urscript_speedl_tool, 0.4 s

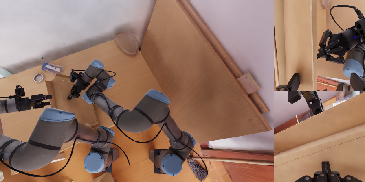R -436 989 301, -69 44 -57, -38 45 81, 1. L -514 923 267, 83 46 32, 43 -89 17, 88. Camera 1986, 1 94 33, 100 -1 0

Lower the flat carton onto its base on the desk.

speedl(in_tool([-0.025, -0.005, -0.047, 0.00, 0.00, 0.00]), a=5) # right
rq_move(254) # right
speedl(in_tool([0.001, 0.045, 0.040, 0.00, 0.00, 0.00]), a=5) # left
rq_move(0) # left
